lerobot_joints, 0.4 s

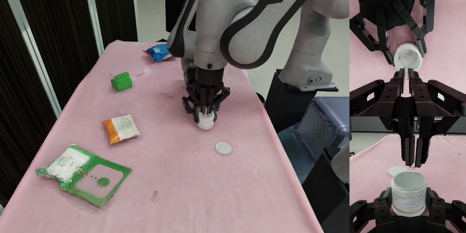R joints 6 39 7 -126 84 111 152, 414 69 25, -18 94 -29, 98 19 -1, 47. L joints -24 5 4 -147 -3 152 35, 417 96 84, -2 -1 -100, -99 13 2, 7. Camera 481 653 507, 5 -77 -64, -100 -6 0
{"right_j1.pos": 5.7, "right_j2.pos": 39.3, "right_j3.pos": 7.1, "right_j4.pos": -125.7, "right_j5.pos": 84.5, "right_j6.pos": 110.5, "right_j7.pos": 151.7, "right_grip.pos": 55, "left_j1.pos": -24.1, "left_j2.pos": 5.1, "left_j3.pos": 3.9, "left_j4.pos": -147.4, "left_j5.pos": -2.5, "left_j6.pos": 152.0, "left_j7.pos": 34.7, "left_grip.pos": 8}

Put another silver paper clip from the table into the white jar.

{"right_j1.pos": 5.7, "right_j2.pos": 39.3, "right_j3.pos": 7.1, "right_j4.pos": -125.7, "right_j5.pos": 84.5, "right_j6.pos": 110.5, "right_j7.pos": 151.7, "right_grip.pos": 8, "left_j1.pos": -25.4, "left_j2.pos": 4.0, "left_j3.pos": 3.3, "left_j4.pos": -148.1, "left_j5.pos": -1.0, "left_j6.pos": 151.8, "left_j7.pos": 31.5, "left_grip.pos": 0}
